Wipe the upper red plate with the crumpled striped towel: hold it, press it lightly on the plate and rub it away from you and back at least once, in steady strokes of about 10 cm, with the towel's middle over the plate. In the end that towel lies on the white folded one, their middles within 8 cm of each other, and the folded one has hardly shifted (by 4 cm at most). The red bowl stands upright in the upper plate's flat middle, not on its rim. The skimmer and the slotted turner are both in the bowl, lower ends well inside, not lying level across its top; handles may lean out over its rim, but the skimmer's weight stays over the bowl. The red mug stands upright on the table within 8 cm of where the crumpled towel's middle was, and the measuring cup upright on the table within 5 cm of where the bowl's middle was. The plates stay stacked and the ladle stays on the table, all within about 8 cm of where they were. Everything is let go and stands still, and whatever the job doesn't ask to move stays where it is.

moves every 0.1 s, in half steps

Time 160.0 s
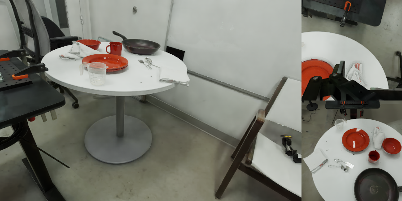C532 R376476440476597492413482545088e335403339

R500526513503502496500
R502554529505504493500
R501578540506506490500
R497568533505506493500
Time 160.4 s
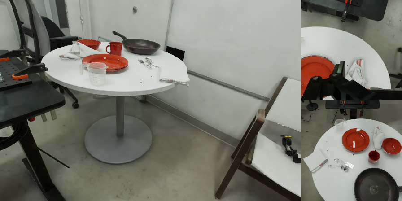C532 R377483443479598495412484546088e335403340

R495572537505506493500
R495572541507508492500
R496580548509510491500
R493564538505508493500
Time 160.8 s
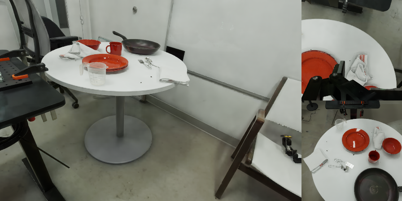C532 R377493448484599498413487547088e336402343

R491568539506508494500
R494570544508508493500
R493580549509510491500
R491566539508508493500
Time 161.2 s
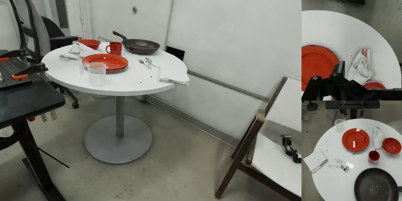C532 R378504454489599502413489549088e338401348

R491570539506508494500
R494572544508508493500
R495582550509510491500
R492566541506508494500
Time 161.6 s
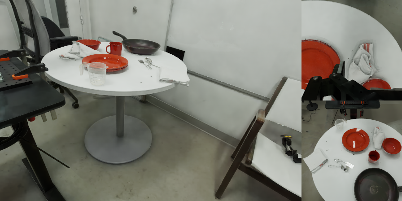C532 R378512458493600506414491550088e340400353

R492572541506508494500
R496574543507508492500
R498582547509510491500
R497568536505508493500
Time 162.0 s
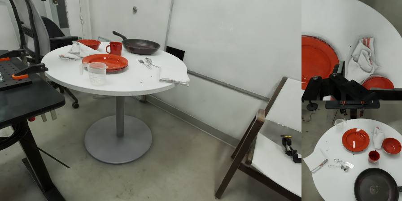C532 R377524465497599511416492553088e344399363

R501572536504506491500
R506576540506508490500
R509584545507508487500
R507570535504506491500
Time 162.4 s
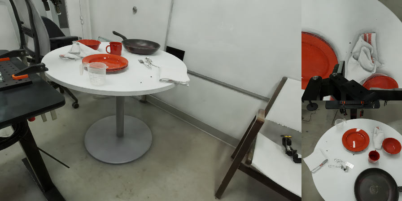C532 R377533470502599514417494555088e348399371

R507574537505506493500
R507578542507508492500
R506584549509508491500
R503570544506508494500
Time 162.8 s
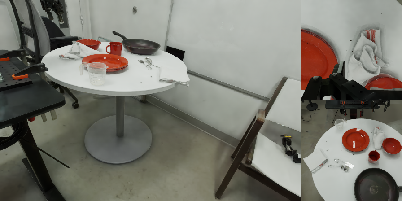C532 R377545474509598517418498557088e356402384

R502576546505508497500
R510578552506508494500
R512584555508508493500
R506574549506508494500
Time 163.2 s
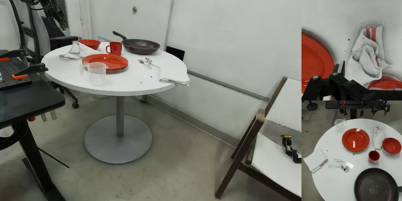C532 R378555478513597520419498559088e362406395

R504570546506506494500
R503560544506506494500
R506552540505504493500
R506546536505504493500
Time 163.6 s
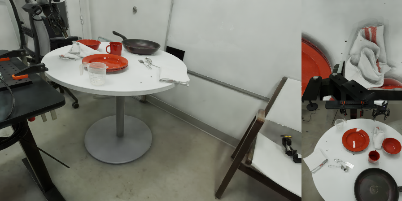C532 R378564482515597521421499561088e363412406

R506538533506504494500
R505532531504502495500
R505526527
R505524527504502495500
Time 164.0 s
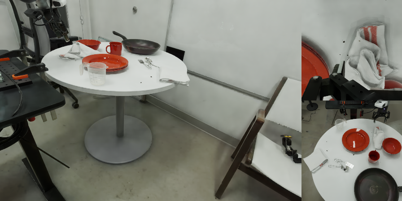C532 R378568484518596522422500562088e360415411

R506522524
R505522522
R504518520
R503512519
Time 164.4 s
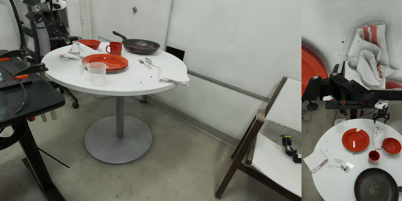C532 R378570485519596522422501563088e358418414

R504508516
R503504514
R503502514
R502502512
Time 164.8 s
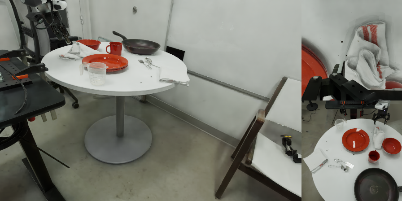C532 R378571486519596523422501563088e358418416

R501502511
R501502506
R500502504
hold
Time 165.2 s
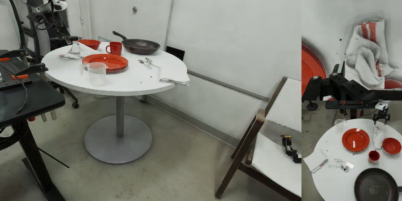C532 R378571487519595523422500563088e358419416

hold
hold
hold
R494528494
R490556490500498500500
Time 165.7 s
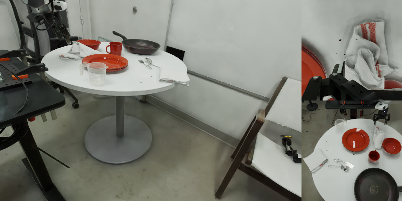C532 R378572487519595524422500563088e357419417

R487574489
R491592496
R495602507e562572555
R502590517e581562540
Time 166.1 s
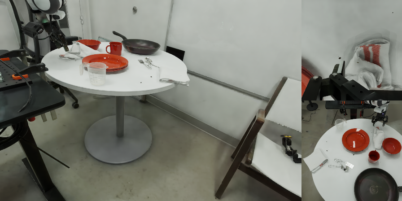C532 R375584483520595522421502561088e354428426

R509574520
R508552519
R502536517
R498522517
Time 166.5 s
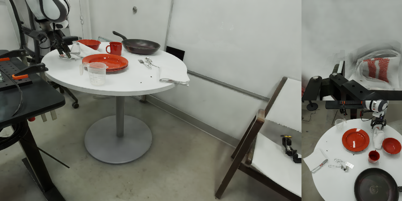C532 R377593483519596522421501562088e362435429

R495514516
R510508531
R525506546
R533504553
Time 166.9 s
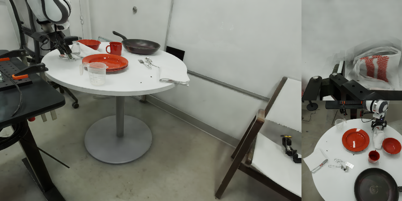C532 R378594487520595523422501562088e363437431

R533504553
R524504544
R516506537e494522515
R508506527e497516511
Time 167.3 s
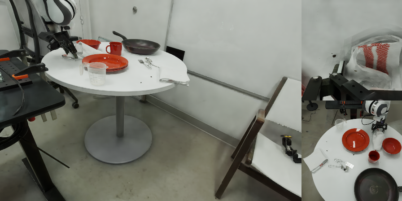C532 R383594492520595524422501563088e362440433

R505504522
R502498512501496502490
R500492509501498502490
R497488506501498502482e495494498
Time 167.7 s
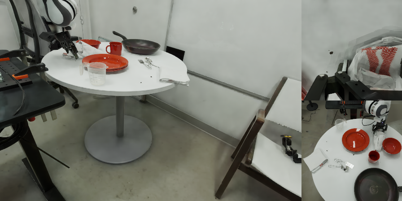C532 R383594494519595524422500562077e361441433

R499488503500498500490
R496486502500498500482
R496482497500498500490
R496482497500500500481
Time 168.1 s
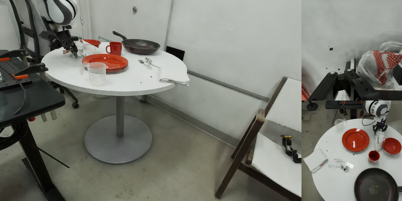C532 R383593494519595524421500561058e360440433

R497484495500500500490
R496484493498502501460
R498486492498502501460
R496488493498502501460e501484490
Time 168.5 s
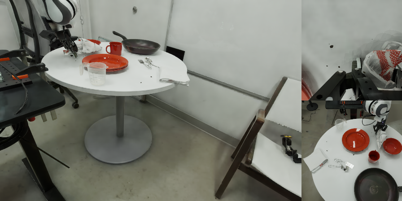C532 R384592495519595524421500561041e359440433

R493490492500500500460e509486491
R504484470500500500460
R514476449500500500460
R520454448
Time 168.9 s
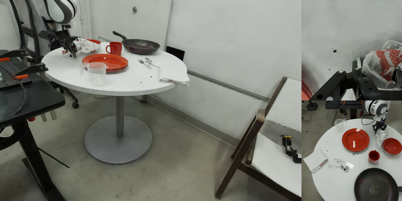C532 R384592491518595523420501560040e360438432

R521432455
R513406473
R500386484
R491382496504500500490e480398417
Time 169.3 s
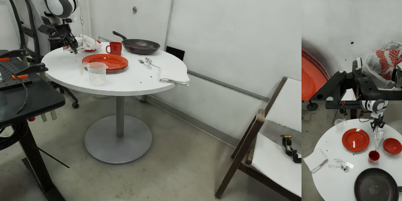C532 R387585488518596523421500561040e359433429

R485386494502500499490e526390393
R485370485e567372355
R501392468e566392369
R509408459493500499490e548412390
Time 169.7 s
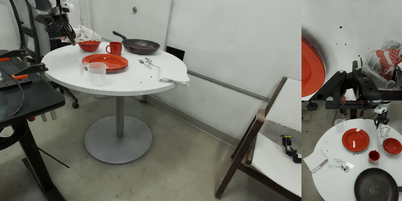C532 R385571492518595526421498562039e362422419

R510432456494498497490
R504462461494500497490
R497482470
R498490479
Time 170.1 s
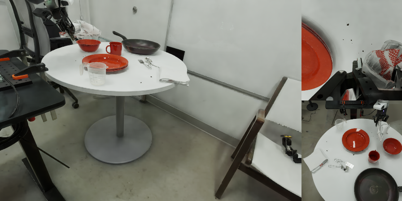C532 R386566489518595525421499561039e364416411

R499490482
R502488487
R504488491
R504490495
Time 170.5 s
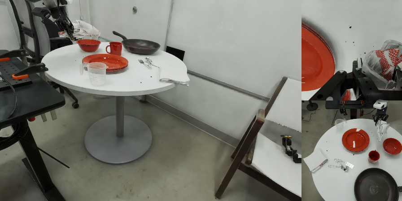C532 R386565487519595524421500562039e364415410

R502496499
hold
R498504501
R499504503
R499504503
R499504503
R499504503
R499504503
R499504503
R499504503
R499504503
R499504503
R499504503
R499502503
